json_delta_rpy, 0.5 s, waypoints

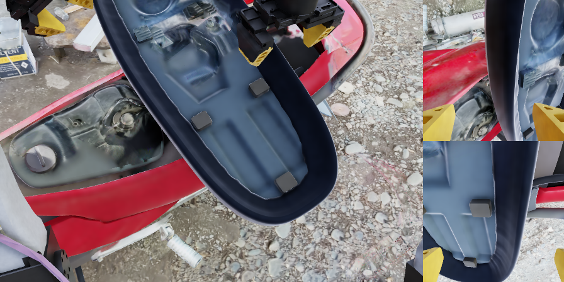R 372 -64 779, 14 4 -99, 50 -86 3, 93. L 444 291 783, 43 -48 -77, 14 -80 58, 63. Camera -118 36 1125, 64 1 -76, 4 -100 1

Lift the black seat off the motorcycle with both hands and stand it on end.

{"right": {"position": {"x": 6.1, "y": 7.0, "z": -18.9}, "rotation": {"roll": -1.1, "pitch": 0.1, "yaw": 2.0}}, "left": {"position": {"x": 22.9, "y": -10.4, "z": -6.2}, "rotation": {"roll": -3.2, "pitch": -1.2, "yaw": -0.4}}}
